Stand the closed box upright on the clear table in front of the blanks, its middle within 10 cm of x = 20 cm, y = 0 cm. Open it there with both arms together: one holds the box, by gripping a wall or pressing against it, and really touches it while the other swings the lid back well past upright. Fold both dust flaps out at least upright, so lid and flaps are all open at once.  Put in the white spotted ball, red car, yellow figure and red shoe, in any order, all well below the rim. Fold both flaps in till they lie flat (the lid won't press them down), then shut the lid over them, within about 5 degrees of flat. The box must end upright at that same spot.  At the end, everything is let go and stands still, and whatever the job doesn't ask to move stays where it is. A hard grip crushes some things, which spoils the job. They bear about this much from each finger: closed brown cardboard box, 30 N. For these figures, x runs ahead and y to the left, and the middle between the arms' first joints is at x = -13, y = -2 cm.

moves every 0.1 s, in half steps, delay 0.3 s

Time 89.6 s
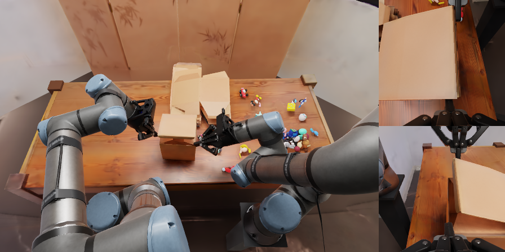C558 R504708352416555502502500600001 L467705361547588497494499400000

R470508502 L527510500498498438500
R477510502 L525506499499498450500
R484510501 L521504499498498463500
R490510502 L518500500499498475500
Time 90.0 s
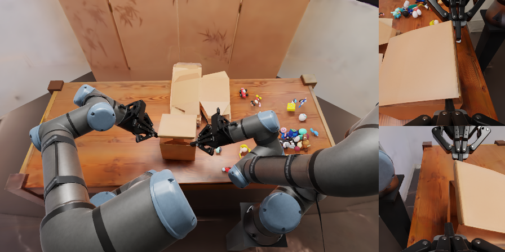C558 R501708352418557501502500600001 L469706361568573495493500400000

R495510502 L513500500499500484500
R497508501 L511488505498500490500
R500506500 L507478508499500493500
R500504500 L504468513
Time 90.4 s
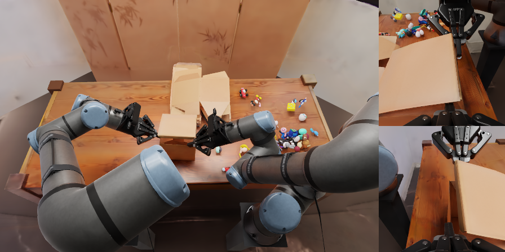C558 R498709352418557502502500600001 L472707361580560496494501400000

R503504499 L503462517
R503504499 L503458521
R503504499 L503458521
R503504499 L502458523
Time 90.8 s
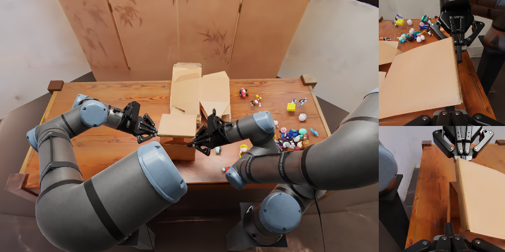C558 R498709352418557502502500600001 L473705362582558495494500400000

R503504499 L503460526
R503504499 L502460528
R502504501 L502462530
R502504501 L502464532
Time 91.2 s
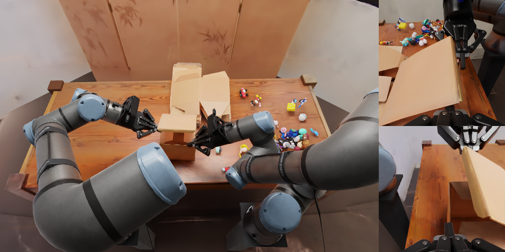C558 R498709352418557502502500600001 L473700364582557495494501400000

R502504501 L502466532
L502466535
L502468537
L503470538
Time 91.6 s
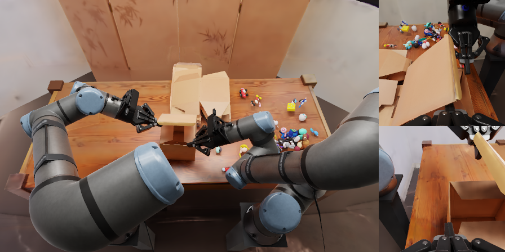C558 R498709352418557502502500600001 L473695368582557495494501400000

L502472539
L504474540
L503476542
L502478544
